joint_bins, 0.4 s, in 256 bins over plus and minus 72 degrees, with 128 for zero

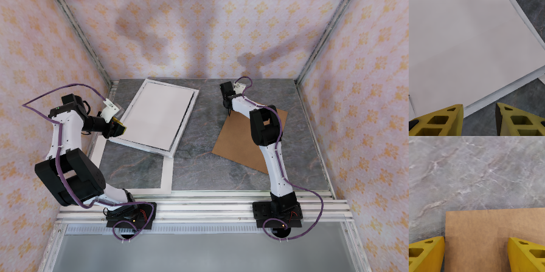R joints 20 146 112 -21 38 33, 594 -199 16, 63 -43 -65, -48 -87 11, 50. L joints 30 88 73 -63 37 66, 316 351 178, 41 -46 -78, -69 -72 6, 27. Camera -112 3 852, 49 0 -87, 0 -100 0

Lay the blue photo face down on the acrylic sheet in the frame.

126 126 125 125 129 129 138 99 147 139 152 111 98 38
